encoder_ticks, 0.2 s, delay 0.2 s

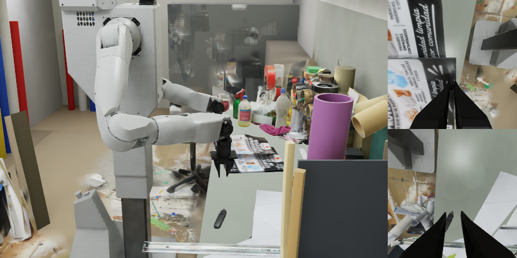R joints -11 -56 38 109 32 -28 79, 426 -283 124, 0 5 -100, 99 13 0, 29. L joints 1 38 -32 -105 -40 38 75, 402 173 47, 1 -19 -98, -100 -10 1, 9. Torso joints -148. Base. Head 0 52. Camera 400 -1819 878, -6 94 -34, 100 6 0
1919,1410,2478,3290,2413,1724,2942,29,2063,2477,1682,857,1591,2478,2898,9,-148,0,0,2048,2048,2640

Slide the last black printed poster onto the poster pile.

1919,1410,2478,3290,2413,1724,2942,30,2134,2378,1611,900,1507,2545,2935,0,-148,0,0,2048,2048,2640
